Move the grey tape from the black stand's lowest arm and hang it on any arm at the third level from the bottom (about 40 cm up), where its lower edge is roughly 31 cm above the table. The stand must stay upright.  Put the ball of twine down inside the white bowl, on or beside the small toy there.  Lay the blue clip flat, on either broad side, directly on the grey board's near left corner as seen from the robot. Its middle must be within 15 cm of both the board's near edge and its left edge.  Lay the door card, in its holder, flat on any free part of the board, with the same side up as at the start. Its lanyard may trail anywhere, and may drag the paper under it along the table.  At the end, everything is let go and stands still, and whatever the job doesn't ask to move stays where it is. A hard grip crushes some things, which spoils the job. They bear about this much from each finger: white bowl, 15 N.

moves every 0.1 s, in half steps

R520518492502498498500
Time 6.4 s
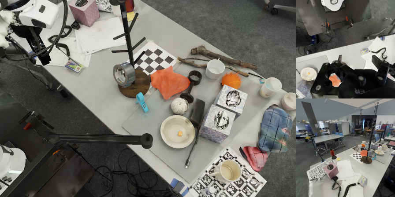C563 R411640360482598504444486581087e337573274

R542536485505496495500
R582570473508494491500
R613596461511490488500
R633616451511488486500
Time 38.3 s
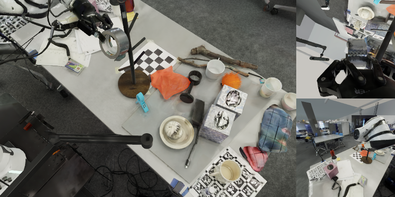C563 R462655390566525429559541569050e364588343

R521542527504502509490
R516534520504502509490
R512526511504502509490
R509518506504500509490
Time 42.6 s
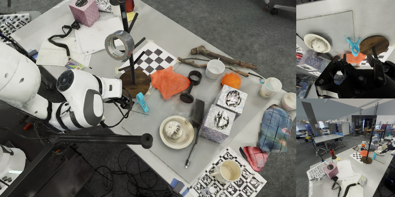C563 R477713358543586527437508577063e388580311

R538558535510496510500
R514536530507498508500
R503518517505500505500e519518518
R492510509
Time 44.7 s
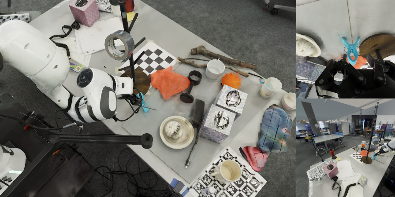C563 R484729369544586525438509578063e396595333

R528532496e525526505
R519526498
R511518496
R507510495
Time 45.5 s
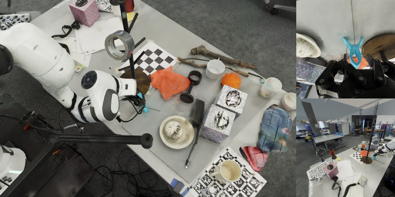C563 R487733370545586525438510578056e399599334

R501506494500498500460
R497504493498498500460
R497502495498498502460
R494500499500500502467
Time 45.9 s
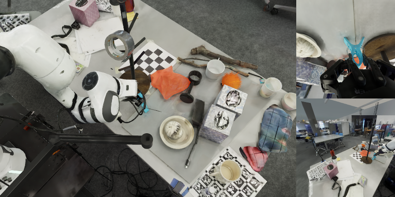C563 R488733369545586525438510577033e400599334

R492500498500500502467
R492500498498500502467
R492502498
R492500498
R492500498
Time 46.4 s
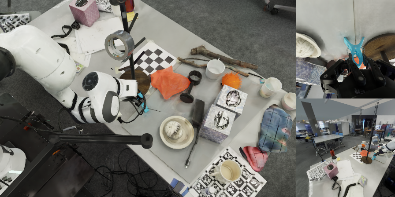C563 R488733369545586525437510577033e400599333

R492500498
R495500497
R495500497
R497500495
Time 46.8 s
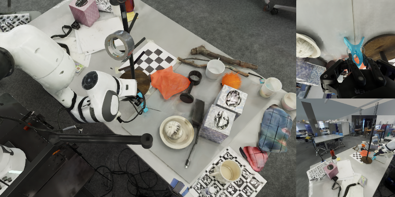C563 R487733369544586525437510577033e400598333

R499500496
hold
hold
hold
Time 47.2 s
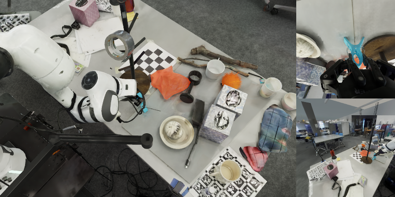C563 R486733369544586524437510577033e399598333

hold
hold
hold
hold
hold
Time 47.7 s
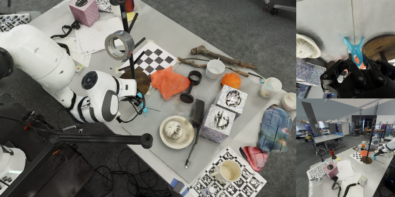C563 R486733369544586524437510577033e399598332

R500488500
R500474502
R496460499
R492446498500498498490
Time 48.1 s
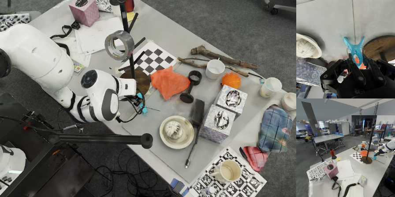C563 R486732368544587523437512577033e398596332

R492448490493488492490
R492458482484478488490
R491472467469462483490
R490482459458452479490
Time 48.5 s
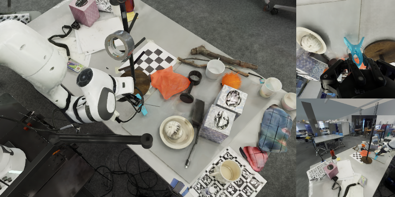C563 R485728363546587519431522569033e394593331

R489486455449444479490
R491490455447440478490e441510567
R496494454445438480490
R498494451443438482490
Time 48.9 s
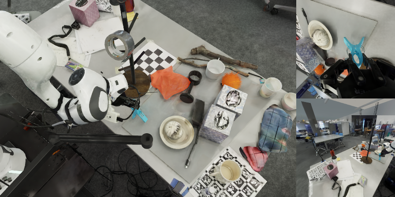C563 R481727354549587508418543539033e386593339

R503496456441438481490
R504496462440438483490
R506502471438438485490e434566596
R509506479435440486490
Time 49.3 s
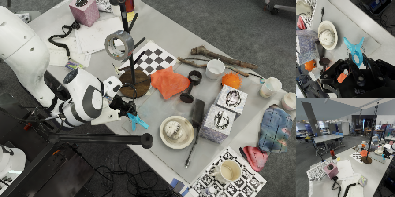C563 R479728345553585495415553501033e377598349

R511512488433444488490
R514514493429446487490
R514518501427450488490
R519518508425452488490
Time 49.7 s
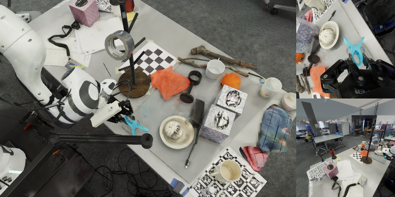C563 R477732340558578478421549464033e368607360

R521520517422454491490
R524524523424456494490
R521530527422460500490
R518532529424464502490
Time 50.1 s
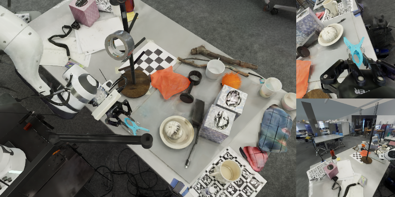C563 R477736338566564460431529434033e362613364

R516532528431468506490e500540520
R515532528439474509490
R517542524455482509490
R518554522470488508490
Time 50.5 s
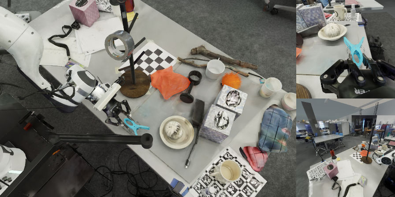C563 R476740338570551450439505421033e362617366

R518556520484492507490
R518554520493496505490
R516546520
R515542524
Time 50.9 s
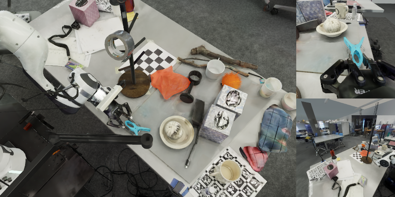C563 R477745338570549448441500420033e363622369

R513532525
R511526525
R509520524
R507518524
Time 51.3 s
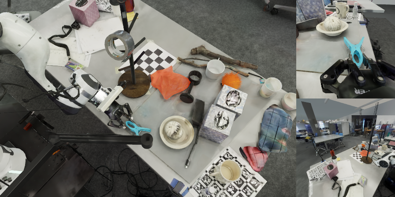C563 R478747338571548448441499419033e364624369

R507516524505500503519
R507516524505500503519
R506516522503498505519
R505514515501498504513
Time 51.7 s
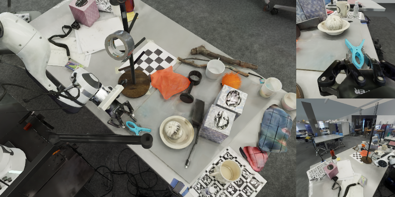C563 R478748340570549448441500419050e364625369

R503510507
R500508502
hold
hold
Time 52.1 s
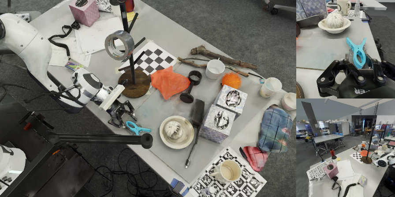C563 R479749341570550449441499419052e365626370

hold
hold
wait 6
R483478511
R466458523
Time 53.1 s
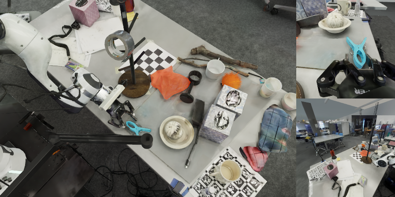C563 R478749342570550449442499419052e364624369

R438444548506500510505
R414430567511498517505
R386430592521498533512
R365434606529496547509
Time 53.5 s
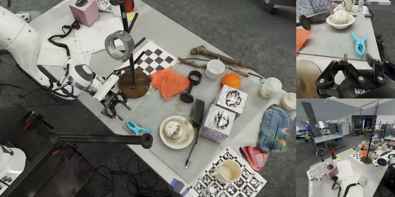C563 R469743354567559455444500417063e361613364

R350440615535496557515
R345442620538494561508
R345446620536492559513
R348450617533492554506
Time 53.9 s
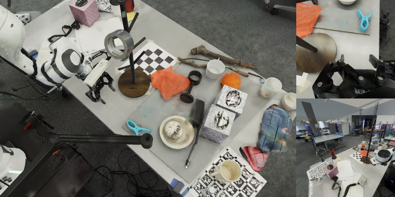C563 R448738375548583472448501415078e364593349

R349460613527490547509
R349472613522490540500
R347486610514490530506
R350496609508492522500
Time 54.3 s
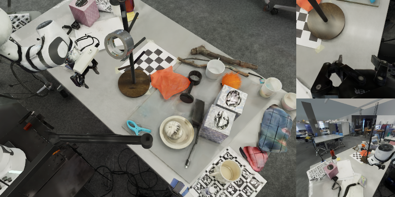C563 R426734395532594486452504412086e364586340

R354506608501492515500e483508515
R359512613496494507500e477520532
R365518616495496503500
R368526619494500501500
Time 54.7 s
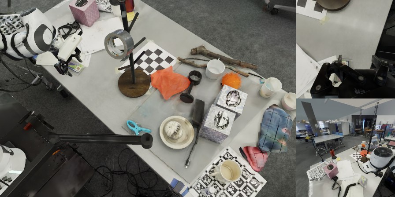C563 R404734412527596490458502410087e361587342

R380532611494500499500
R389536605495502497500
R415534582495502497500
R439528563493504496500
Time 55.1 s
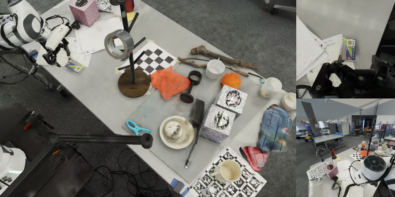C563 R387736427527596490460501408087e356592349

R468522536495506497500
R488516518495506495500
R497512505495506495500
R498510498495506495500
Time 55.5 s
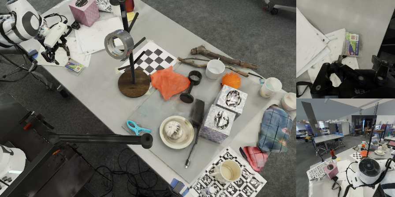C563 R385738430527596489461501408087e355595352

R497508497497506497500
R497508497497506497500
R496508499497506497500
R496506499
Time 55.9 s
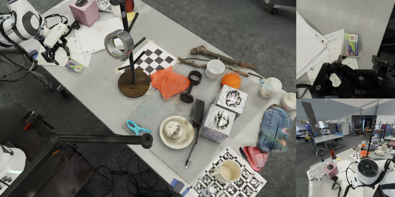C563 R385738430527595487458500409087e355595352

R496504501
hold
hold
hold
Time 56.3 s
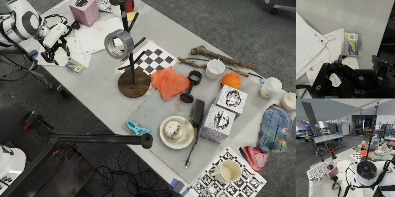C563 R384739430528595487457500409087e354596353

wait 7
R511516496500502500500
R519536496500504500500
R526552493
R528564496502504500500
R526566504
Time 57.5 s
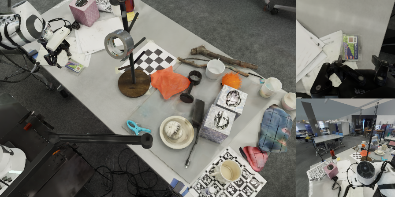C563 R387744428527595484456498410087e355598355

R523564507
R518554510
R514546511
R512534513
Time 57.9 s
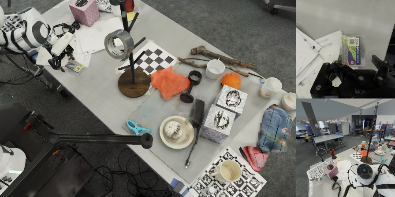C563 R389751427527595484455498411087e356602358

R510528512
R508520512
R508514512
R508510512
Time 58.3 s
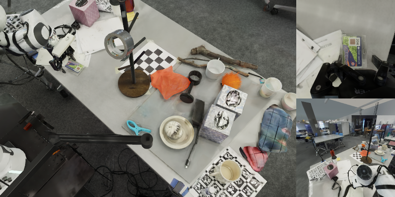C563 R389753427527595484455498411087e357604360

R508508512
R506508510
R503506505
R502504502500500498460
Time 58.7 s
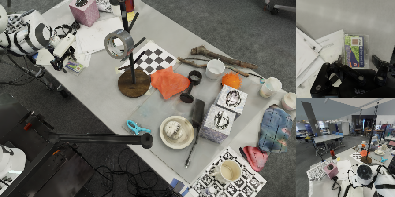C563 R390754428527595486455500411086e357605360

R500502502500500498460
R500498502500500498460
R498498498498500500460
R497502493498500500460
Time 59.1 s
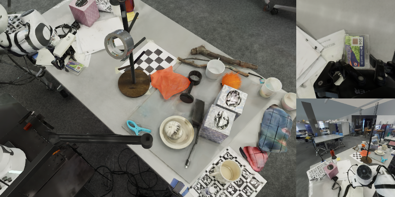C563 R390754429528595487455501411070e357605360

R497502493498500500460
R497500493498500500460
R497500493
R497500493
R497500493
R497500493
R497500493
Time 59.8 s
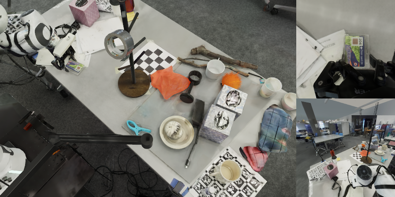C563 R390754429528595487455501411070e356605360

R497500493
R497500493
R499500496
R499500496
R499500496
R499500496
R499500496
R499500496
R499500496
R499500496
R499500496
hold
R501472494
R501442494
R503390495
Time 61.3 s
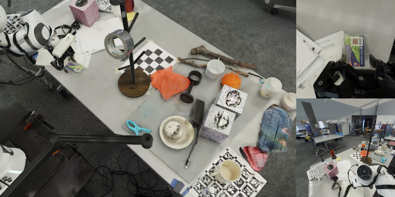C563 R390752427528595484455499411070e356603358

R505342503
R516302499506494501490
R523282487505490503490
R552304448505476505490
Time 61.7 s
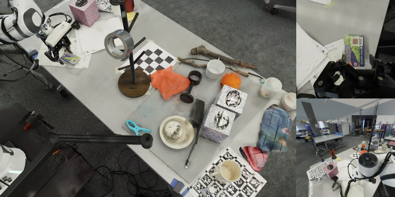C563 R392729425529594484455499411070e357590347

R580334413505466507490
R610390380507454508490
R624434361507448506490
R627464357509444504490
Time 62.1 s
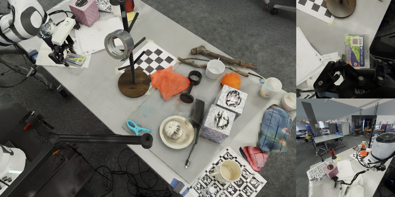C563 R408714407529595488472496404070e361578328

R622478361509442504490
R620488368509442504490
R623494377512444503490
R629506385512448501490
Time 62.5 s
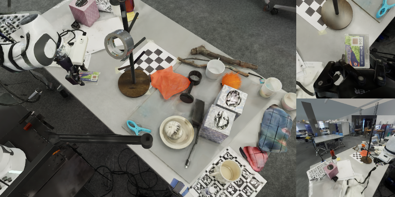C563 R426717383529596495497496400070e366574316

R634518390511450498490
R638536399511454496490
R643552408510458494490
R651570414508460491490
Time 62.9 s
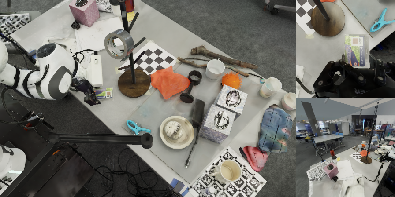C563 R443723364528596504516499401070e374575313

R659586418504462491490
R676586434504466491490
R694584454504470491490
R713566489506478491490
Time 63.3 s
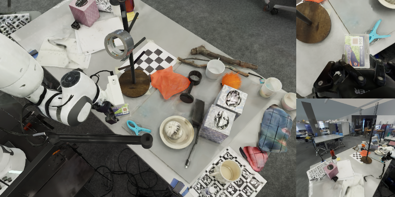C563 R462736349528596506528498404070e391584317

R726550516506482491490
R709538535506486491490
R689532543506490493490
R644542545506492493490
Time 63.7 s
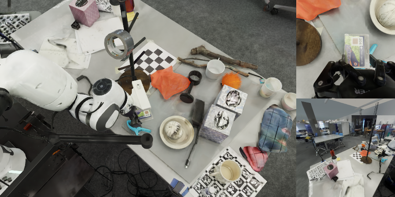C563 R486742349529595509532499405070e408595311

R609552546505494495490
R576554539503494495490
R559548531503496495490
R550532523503496495490
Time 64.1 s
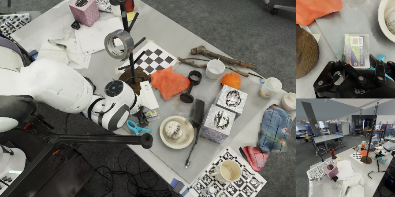C563 R492751353527596509533499406070e415603312

R549520519504496493490e525538507
R548504514504498491490
R547496512504498491490
R500500500500500500490
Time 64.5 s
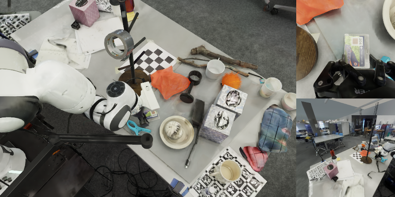C563 R492753353527596509533499406070e416605313

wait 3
R510494502500500498490
R518488504503498495490
R529488508504498493490
R541488511504498493490
R543492511504498491490
R547496512504498491490
R545496512504498491490
R545496512504498491490
R543496511506498493490
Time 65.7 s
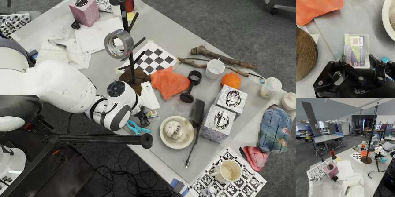C563 R493753353527596509533499406070e416605314

R541496511506498493490
R541496511506498493514
R539496510506498493513
R535496510506498493513
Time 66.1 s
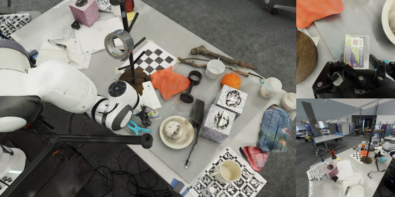C563 R495753354529595510533499406080e417606314

R525496505503498495507
R514498503
R504498501
hold
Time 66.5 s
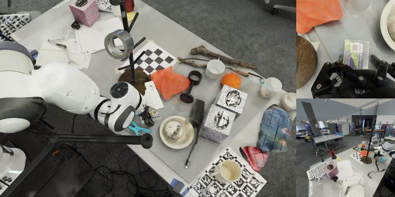C563 R498753355531595511534500406083e418608314

R496496499
R496496499
R497496497
R497496497
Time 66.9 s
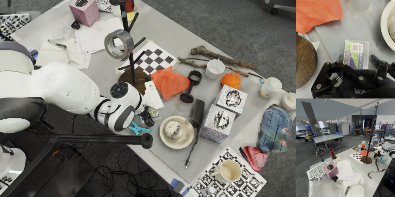C563 R498753355531595511534500406083e418608314

R497496497
R496496499
R496496499
R496496499
R494472499
R494446499
R481422484
R468404469
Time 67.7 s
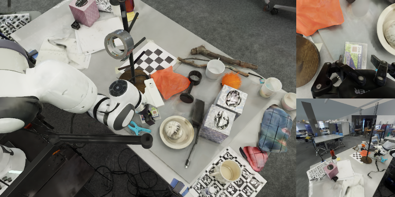C563 R499747355532594512535500406083e416604312

R458416456
R453432453
R459460464497502505500
R468482479497502505500
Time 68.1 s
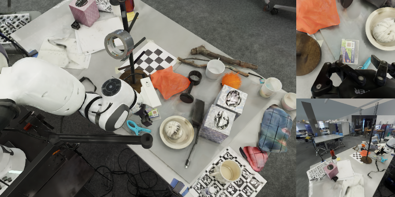C563 R495737350533594512535500406083e410596307

R478494489
R485500495
R489500496
R493500496
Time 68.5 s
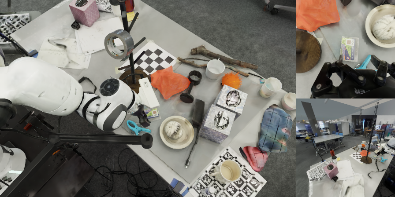C563 R493737349532594511534500406083e409595307

R495498497
R497496497
R498496498
hold
